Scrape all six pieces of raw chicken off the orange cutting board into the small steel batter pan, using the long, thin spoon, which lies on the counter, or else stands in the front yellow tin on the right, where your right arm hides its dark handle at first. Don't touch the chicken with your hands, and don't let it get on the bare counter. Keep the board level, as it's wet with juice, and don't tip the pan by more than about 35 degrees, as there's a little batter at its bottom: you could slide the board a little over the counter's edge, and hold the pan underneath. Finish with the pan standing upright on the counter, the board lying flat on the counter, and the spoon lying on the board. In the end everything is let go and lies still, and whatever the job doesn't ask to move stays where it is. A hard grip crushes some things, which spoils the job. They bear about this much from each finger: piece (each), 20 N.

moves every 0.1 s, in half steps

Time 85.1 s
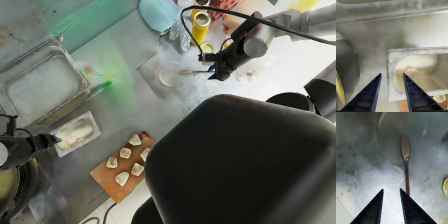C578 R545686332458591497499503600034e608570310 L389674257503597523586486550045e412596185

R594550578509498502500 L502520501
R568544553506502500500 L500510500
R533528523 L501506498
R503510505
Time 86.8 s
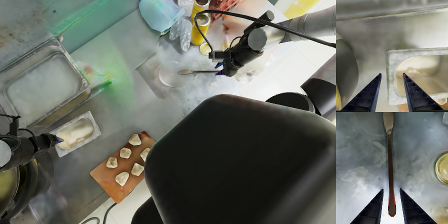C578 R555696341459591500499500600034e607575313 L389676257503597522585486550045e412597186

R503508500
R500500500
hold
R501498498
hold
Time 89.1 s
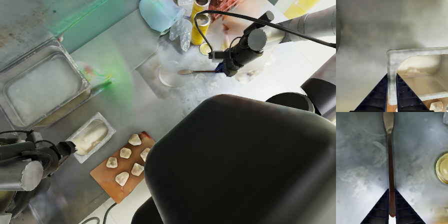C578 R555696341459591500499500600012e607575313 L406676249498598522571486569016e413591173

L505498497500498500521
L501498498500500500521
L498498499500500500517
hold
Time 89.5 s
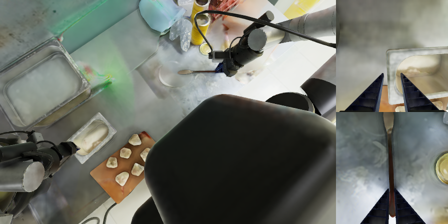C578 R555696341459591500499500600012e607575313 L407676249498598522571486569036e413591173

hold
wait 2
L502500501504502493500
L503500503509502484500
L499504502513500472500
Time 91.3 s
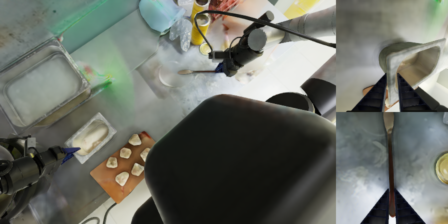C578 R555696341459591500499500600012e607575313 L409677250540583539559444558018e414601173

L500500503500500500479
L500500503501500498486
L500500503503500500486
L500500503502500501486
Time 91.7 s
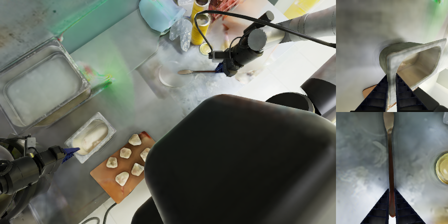C578 R555696341459591500499500600012e607575313 L409677251540583540559444558015e414601173

hold
hold
hold
L501490498
L501482498
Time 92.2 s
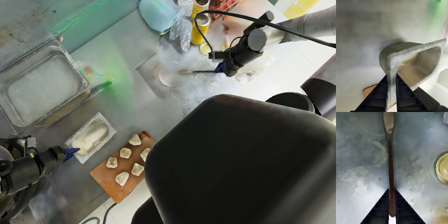C578 R555696341459591500499500600012e607575313 L409677250540583539559444558015e414600172

L512462489
L523446483500500500490
L545450454
L566462430
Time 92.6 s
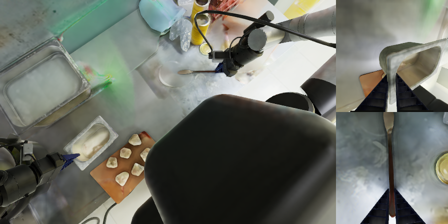C578 R555696341459591500499500600012e607575313 L415668243539583539559445559015e417590164

L581482409
L589494405500500500490
R498488499 L590500401
R497476500 L591502397
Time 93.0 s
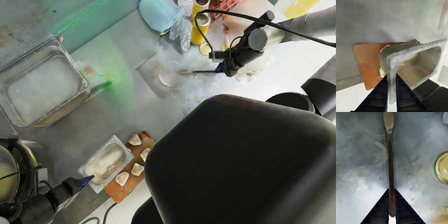C578 R555695340459591499499500600012e607574312 L432666224538583540560445558015e427566154

R483460496500498500490 L591502397
R468448488500494500490 L590502398
R435458468502486501490 L592502402497496497490
R413472454502482501490 L592504405
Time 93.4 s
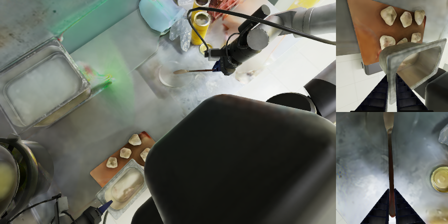C578 R547687337460592498494500600012e607571311 L449667203538584539560446559015e439551152

R392484436499474502490 L591510412
R384490435502470501490 L588514420
R380494431502468501490 L565534445
R381494432500464500490 L546556471
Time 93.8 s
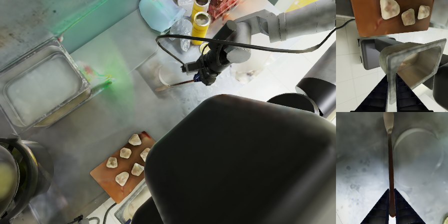C578 R525686323462592490474500596012e600579319 L464673189538584539559446559015e443551149

R382494435500462500490 L525578495e450578475
R382494438502462501490 L512592508e438596483
R383494439502462501490e408578540 L506588518
R383494439501462498490e395578531 L510580516
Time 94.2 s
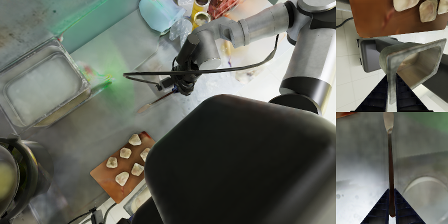C578 R501685310467592480448500585012e582592328 L467691190538584539559445560015e431568147

R386496442500464500490 L511560520
R392496447502466501490 L513546522
R426496463500476500490 L511528518
R453498475500484500490 L509516511
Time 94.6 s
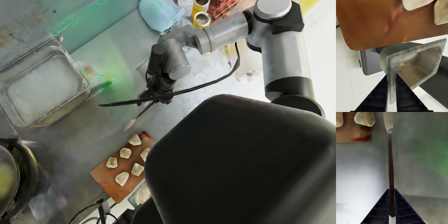C578 R483684300472592474431500572012e563601330 L468700194538584539559445559015e425578149

R478500492 L506506505
R493500496 L504500501
hold
hold
L503498503
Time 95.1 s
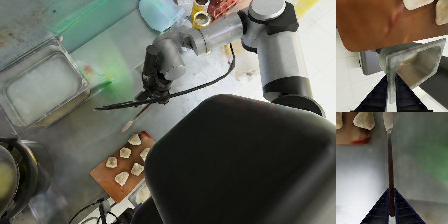C578 R481684299473592473430500571012e560602330 L468701194538584539559446560015e425579150

L503498503
hold
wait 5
Le504502495
Le506502490
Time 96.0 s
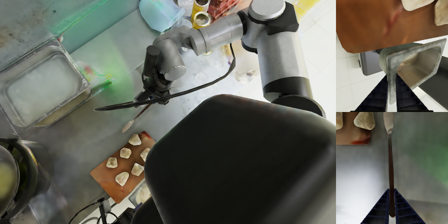C578 R481684299473592473430500571012e560602330 L469701194538584539559445559015e425580149

Le510502485
Le514504480
L500500494e519506474
L500500494e526510464
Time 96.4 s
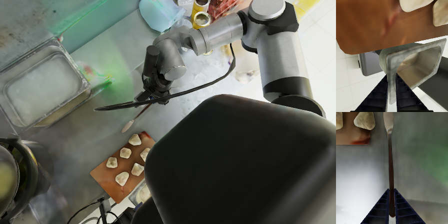C578 R481684299473592473430500571012e560602330 L469700195538583540559445559015e426580148

L501500493e541514446
L500502494e560520427
L498500496e578530409
L497500495e598538392
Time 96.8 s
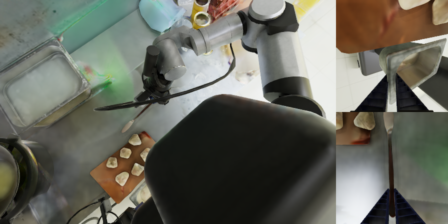C578 R481684299473592473430500571012e560602330 L470700195539583540558444559015e426580147

L495502493e620548376
L491502492e641560363
L488502490e662572352
L485502487496498505490e684584341
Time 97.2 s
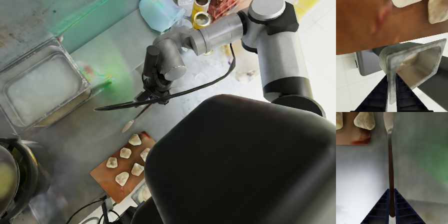C578 R481684299473592473430500571012e560602330 L472700196541581541558442557015e427582146

L480504483495498506490e703596334
L474506481493496508490e725608330
L474506475493496508490e721604334
L475504468491496508490e718598339
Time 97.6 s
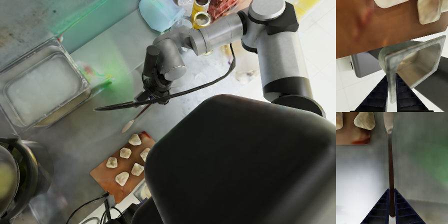C578 R481684299473592473430500571012e560602330 L475699200545578543556437554015e430586142

L457510458487494512490e711586349
L444514449483492517490e702576360
L432518439479490521490e692562372
L419524428475488526490e680550386
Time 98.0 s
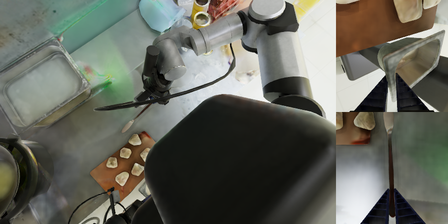C578 R481684299473592473430500571012e560602330 L480697204551573546555432548016e435591137

L410528420472486529490e665536400
L404530412470484529490e648522414
L404532409468482528490e629508429
L404532409468482528490e609498444
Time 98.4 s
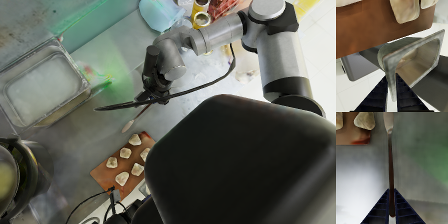C578 R481684299473592473430500571012e560602330 L480697204550573546556432547016e445597129

L410530415469482526490
L419526422474484525490
L442516442480490517490e558494473
L457510458485492511490e556506474
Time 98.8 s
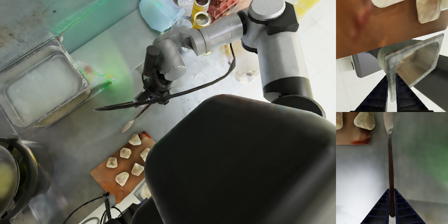C578 R481684299473592473430500571012e560602330 L474699199544579542558439553015e452597126

L456508459487490512490
L452512451485490514490
L454512452484490513490
L455512451484490513490
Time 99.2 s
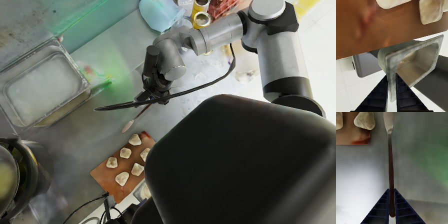C578 R481684299473592473430500571012e560602330 L473700198543580542558440555015e454598125

L463506463488492511490
L474504472492494506490
L482502484496496505490
L489502488
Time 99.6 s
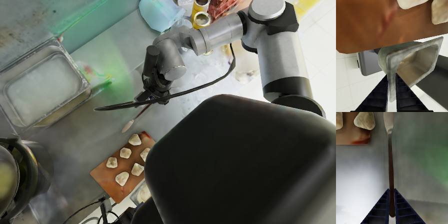C578 R481684299473592473430500571012e560602330 L470700195539583540559444559014e455596124

L492502493
L495500496
hold
hold
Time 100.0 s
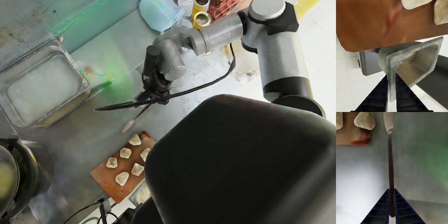C578 R481684299473592473430500571012e560602330 L469701194539583540559445559014e456596124

hold
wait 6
L500500500498502499490
L499498502500502497490
L497496500501504496490
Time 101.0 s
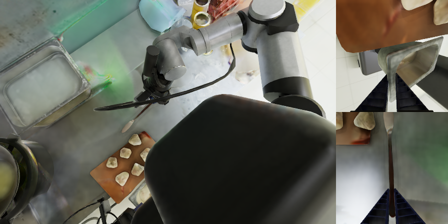C578 R481684299473592473430500571012e560602330 L469700194540583539558444559014e455596124

L496498499502504494490
L490498502502504494490
L490498505
L491498508
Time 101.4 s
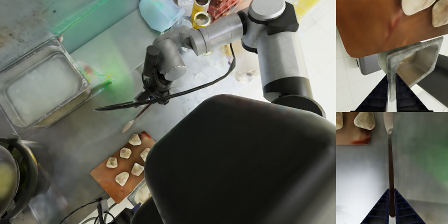C578 R481684299473592473430500571012e560602330 L467700195543581540558442557014e454597125

L492498509
R495510490 L497500513
R490520484 L504500514
R490534475 L516498521
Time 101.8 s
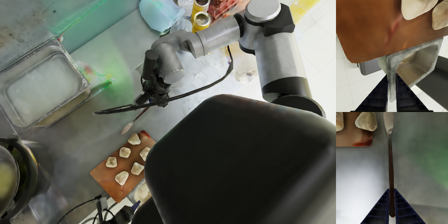C578 R480686297473592473430500571012e558603330 L467700196543581539557442558014e452598126

R491544471 L528496529
R508536470 L532496533
R519522474 L532496533
R532508469497500497490 L522496527
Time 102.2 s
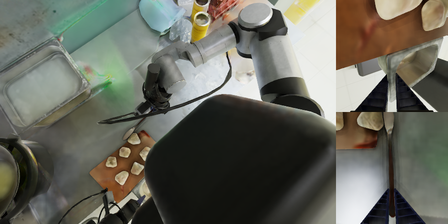C578 R481693292473592473430500571012e557607329 L472700202542582539558442558014e451601127

R538502462 L514496520
R545502457495496496490 L506498511
R550502451492494493490 L503498505
R551500449492496491490e518516497 L502498504
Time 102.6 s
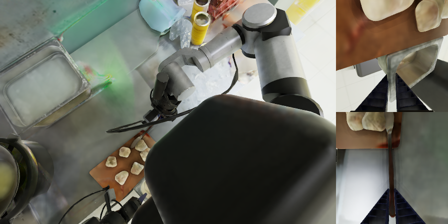C578 R490693282477592469428506570012e560608329 L473700204543581539558442557014e450602127

R551500446492496491490e517520496
R545500444492496493490
R547500443492496493490
R552500442492496491490
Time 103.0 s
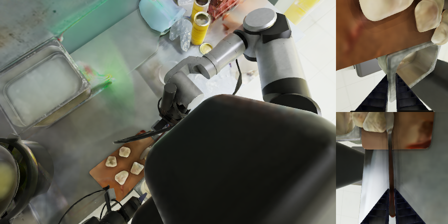C578 R499693272482592464427512568012e563611328 L473700204543581539558442557014e450602127

R555500445492496491490
R554498446492496493490
R556498448494496492490
R542482460497496495490
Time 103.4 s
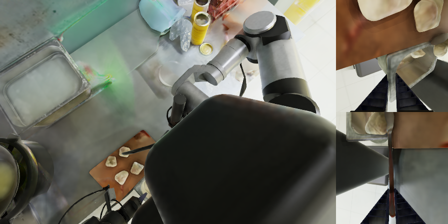C578 R509693262489591460427520565012e564613328 L474700204543581539558442557014e450602127

R529468469e508502499
R510466488e509496502
R503470497
R499482504
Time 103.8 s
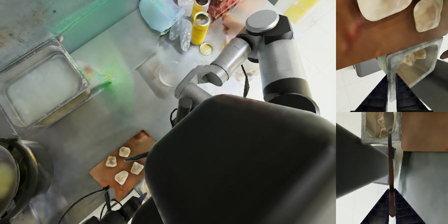C578 R513687258490590459426521564012e565612328 L474700204543581540558441557014e450602127

R499494502
hold
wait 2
R478498513502502504490 L497500495
R458498522505502507490 L494500489
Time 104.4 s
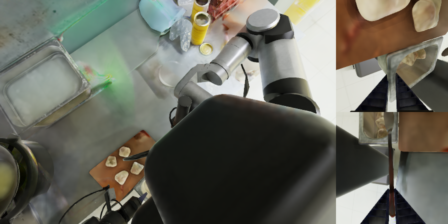C578 R510686259488591460426519565012e564611328 L474699204544581540558441556014e450602127

R418498540508504509490 L483502477
R391498554511506512490 L474502472
R376496565512508513490 L476504476
R377496563512508513490 L482504484
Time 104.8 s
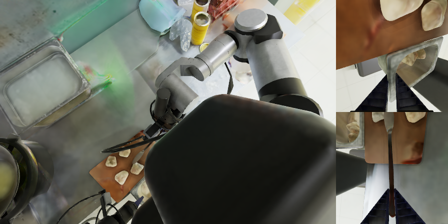C578 R489685270479592467428508568012e554611327 L470699201543581540558441556014e451599127

R386502563511508512490e454518486 L492502491
R391510562509506511490e456524483 L495502493
R428530544505506507490 L500502494
R460542529 L498502496
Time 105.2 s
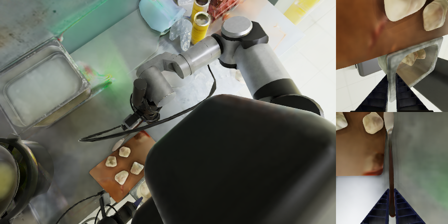C578 R471688280472592473429499571012e546614325 L469699200543581540558441557014e451599127

R500538500 L498502496
R520524483 L498502496
R537510463495496496490 L498502496
R543504456492494493490 L498502496
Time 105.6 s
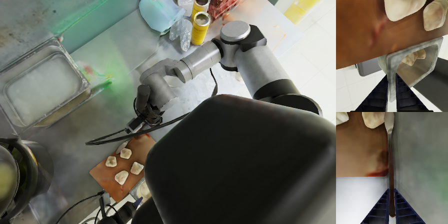C578 R475693276474592471429502570012e547618324 L469699200543581540558441557014e451599127

R549500450492494491490 L500502497
R553502445491494489490
R554500441491494489490e509522492
R553502438491494489490e508526491
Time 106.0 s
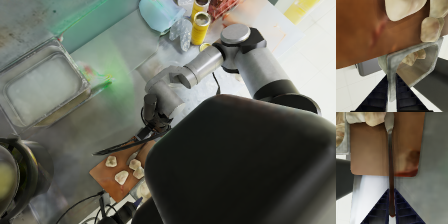C578 R484693266481592466427510568012e549620323 L469699200543581540558441557014e451599127

R551498438491494492490
R555500439491494492490
R559500437492492491490 L499498504
R555500442494494492490 L500496506
